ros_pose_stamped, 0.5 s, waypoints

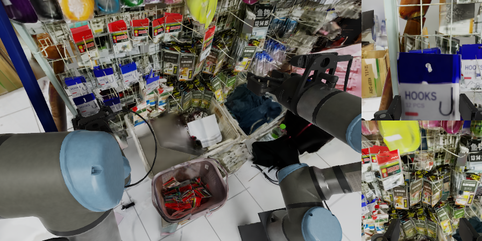R 396 -211 875, 90 5 -43, 5 -100 0, 75. L 525 332 624, 92 37 -12, 37 -93 0, 71. Camera 53 112 1229, 52 -17 -84, -17 -98 9
right_pose: {position: {x: 0.3960, y: -0.2107, z: 0.8752}, orientation: {x: -0.846, y: -0.024, z: -0.532, w: 0.012}}
right_gripper: {position: 0.0749}
left_pose: {position: {x: 0.5250, y: 0.3321, z: 0.6239}, orientation: {x: -0.735, y: -0.142, z: -0.651, w: 0.127}}
left_gripper: {position: 0.0709}

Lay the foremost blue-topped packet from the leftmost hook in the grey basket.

right_pose: {position: {x: 0.3961, y: -0.2107, z: 0.8751}, orientation: {x: -0.847, y: -0.024, z: -0.532, w: 0.012}}
right_gripper: {position: 0.0747}
left_pose: {position: {x: 0.4154, y: 0.2496, z: 0.6300}, orientation: {x: -0.881, y: -0.055, z: -0.468, w: 0.048}}
left_gripper: {position: 0.0528}
